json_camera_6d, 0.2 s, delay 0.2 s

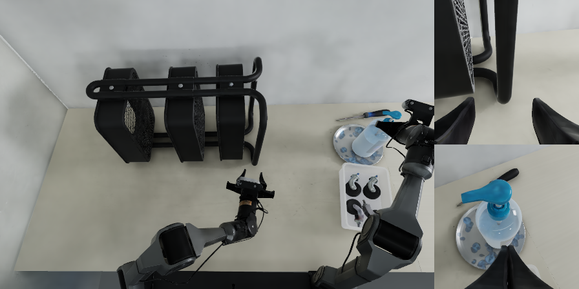R 575 -42 837, 34 -13 93, 89 37 -27, 0. L 129 111 969, 21 -65 73, 98 19 -12, 55. Camera 1034, -4 -45 -89
{"right": {"position": [0.575, -0.042, 0.837], "rotation": [0.308, -0.920, -0.242, 0.889, 0.369, -0.272], "gripper": 0.000}, "left": {"position": [0.129, 0.111, 0.969], "rotation": [0.059, -0.734, -0.677, 0.975, 0.186, -0.118], "gripper": 0.055}}

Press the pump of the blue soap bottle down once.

{"right": {"position": [0.582, -0.077, 0.839], "rotation": [0.299, -0.899, -0.319, 0.889, 0.384, -0.249], "gripper": 0.000}, "left": {"position": [0.129, 0.111, 0.969], "rotation": [0.059, -0.734, -0.677, 0.975, 0.186, -0.117], "gripper": 0.055}}
